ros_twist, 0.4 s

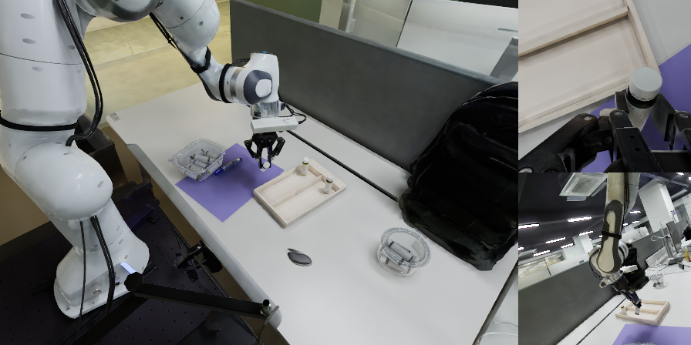R 511 -5 118, -18 -24 -95, -88 47 5, 23. Camera 43 -510 753, 47 54 -70, 75 -66 0

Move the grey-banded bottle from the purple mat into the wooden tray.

twist: {linear: {x: -0.019, y: -0.023, z: -0.006}, angular: {x: -0.77, y: 0.41, z: -0.01}}
gripper: {position: 0.000}
